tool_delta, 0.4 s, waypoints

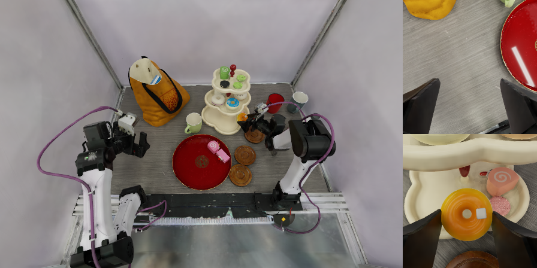R 210 775 533, -65 15 74, 75 2 66, 62. L -275 634 331, 32 61 72, 91 1 -41, 82. Camera 854, -2 87 50, 100 2 0

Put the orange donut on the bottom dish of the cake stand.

R497495535503501497490 L500500500499500501501
